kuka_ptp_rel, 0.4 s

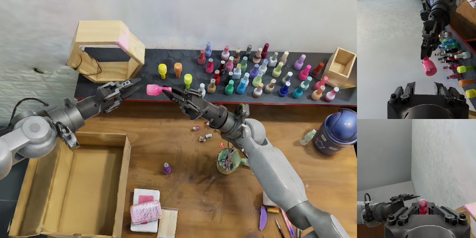R joints -34 61 -8 73 72 9 -63, 538 32 390, 19 85 49, 97 -8 -24, 17. L joints 131 19 -80 -113 18 -6 -15, 541 112 408, 61 -78 -16, 2 22 -98, 42. Camera 109 -12 1076, 44 1 -90, 2 -100 0

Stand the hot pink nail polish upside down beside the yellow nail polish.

R: PTP_REL {A1 -0.74, A2 5.35, A3 1.56, A4 -0.59, A5 2.98, A6 2.37, A7 1.33}
R: GRIP(0.0)
L: PTP_REL {A1 -0.78, A2 -3.02, A3 -0.90, A4 -2.79, A5 -6.96, A6 -0.61, A7 1.33}
L: GRIP(42.4)
